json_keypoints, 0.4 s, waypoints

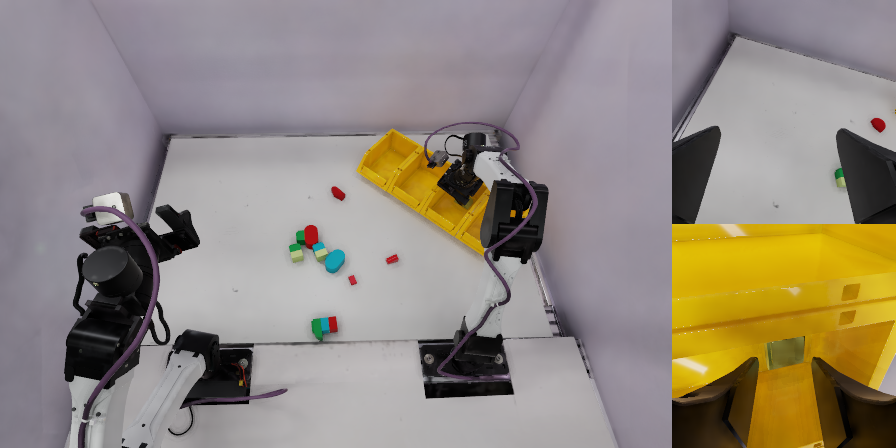R 464 -391 42, 34 -3 -94, 71 -65 28, 42. L 190 323 367, 98 16 -13, 18 -97 18, 95. Camera -171 6 947, 51 -1 -86, -2 -100 0
{"right": {"points": [423.2, -387.1, 155.2, 441.8, -370.5, 33.8, 485.9, -410.7, 50.9]}, "left": {"points": [72.3, 304.3, 382.2, 200.1, 268.0, 377.1, 179.5, 378.9, 357.0]}}

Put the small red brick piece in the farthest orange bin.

{"right": {"points": [421.2, -383.3, 154.8, 440.5, -365.4, 33.6, 484.7, -405.3, 50.6]}, "left": {"points": [72.3, 304.3, 382.2, 200.1, 268.0, 377.2, 179.4, 378.9, 357.1]}}
